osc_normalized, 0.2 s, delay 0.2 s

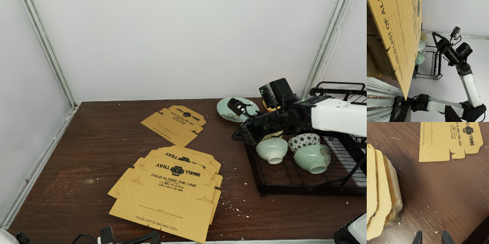R 324 -177 160, 41 56 -73, 75 -65 -8, 23. L 6 56 150, 75 -66 -5, 10 3 99, 40. Camera -191 -15 654, 76 1 -65, 0 -100 -2

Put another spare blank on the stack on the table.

[0.000, 0.000, 0.000, 0.000, 0.000, 0.000, 0.51, 0.024, 0.003, -0.012, 0.013, -0.008, 0.014, 0.15]
